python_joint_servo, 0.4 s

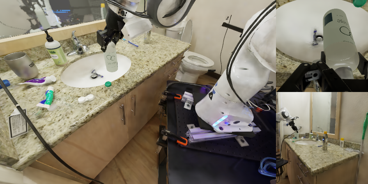R joints -12 -12 -4 -155 -32 171 40, 498 -110 156, 45 -21 -87, 43 90 1, 55. Camera 301 341 369, 9 -69 -71, -99 -17 4
arm.servo_j([-0.205, -0.214, -0.062, -2.704, -0.563, 2.978, 0.695])
arm.gripper.move(0.055)

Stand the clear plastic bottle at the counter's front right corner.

arm.servo_j([-0.306, -0.335, -0.074, -2.781, -0.600, 2.922, 0.733])
arm.gripper.move(0.016)
